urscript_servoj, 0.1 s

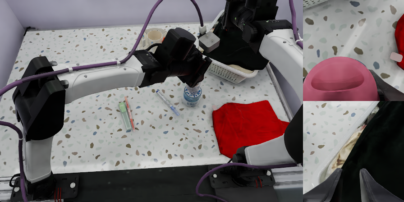R joints 1 79 66 -8 0 0, 440 -296 265, 93 1 -37, 1 -100 0, 18. L joints -59 116 93 -8 0 0, 299 -191 167, 44 -74 -51, -86 -51 0, 41. Camera -136 -21 718, 52 -2 -85, -6 -100 -1
servoj([0.0176, 1.3872, 1.1569, -0.1344, 0.0016, -0.0029]) # right
rq_move(201) # right
servoj([-1.0288, 2.0276, 1.6271, -0.1326, 0.0015, 0.0041]) # left
rq_move(133) # left

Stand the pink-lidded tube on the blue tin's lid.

rq_move(203) # right
servoj([-1.0360, 2.0992, 1.6531, -0.1402, -0.0044, 0.0020]) # left
rq_move(197) # left
